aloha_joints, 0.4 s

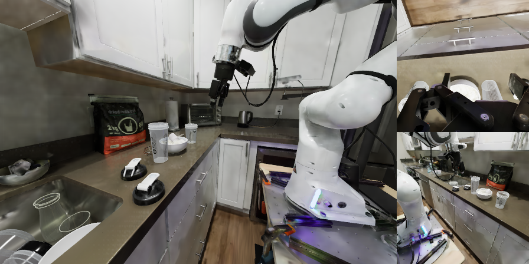R joints -2 -47 3 -154 -3 120 10, 362 -6 265, 20 -8 -98, 13 99 -6, 88. Camera 236 522 284, 36 -90 -23, -93 -37 1
[-0.035, -0.817, 0.059, -2.685, -0.047, 2.090, 0.174, 1.00]

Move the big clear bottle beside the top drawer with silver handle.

[0.016, -0.637, 0.056, -2.517, -0.019, 2.206, 0.135, 1.00]
